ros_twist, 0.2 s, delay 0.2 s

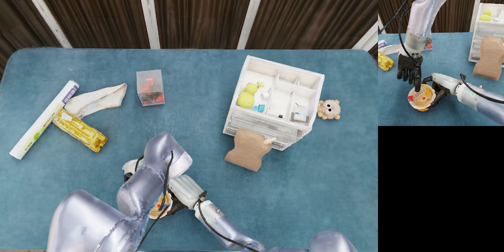R 303 70 29, -41 84 -35, 90 44 0, 57, tips -27 91 126, -39 137 139, -37 82 86, -50 86 73, -62 84 60. L 315 97 65, -70 -28 -66, 55 38 -74, 42, tips 4 94 120, 22 130 142, 25 85 86, 40 87 72, 54 84 62. Camera 232 -14 857, 36 0 -93, 4 -100 1

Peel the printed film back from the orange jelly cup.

right_twist: {linear: {x: -0.002, y: 0.002, z: 0.000}, angular: {x: 0.00, y: 0.00, z: 0.00}}
right_gripper: {position: 0.011}
right_thumb: {thumb_x: 0.000, thumb_y: 0.000, thumb_z: 0.000}
right_index: {index_x: 0.000, index_y: 0.000, index_z: 0.000}
right_middle: {middle_x: 0.000, middle_y: 0.000, middle_z: 0.000}
right_ring: {ring_x: 0.000, ring_y: 0.000, ring_z: 0.000}
right_little: {little_x: 0.000, little_y: 0.000, little_z: 0.000}
left_twist: {linear: {x: -0.012, y: -0.008, z: -0.001}, angular: {x: 0.00, y: 0.00, z: 0.00}}
left_gripper: {position: 0.046}
left_thumb: {thumb_x: 0.000, thumb_y: 0.000, thumb_z: 0.000}
left_index: {index_x: 0.000, index_y: 0.000, index_z: 0.000}
left_middle: {middle_x: 0.000, middle_y: 0.000, middle_z: 0.000}
left_ring: {ring_x: 0.000, ring_y: 0.000, ring_z: 0.000}
left_little: {little_x: 0.000, little_y: 0.000, little_z: 0.000}
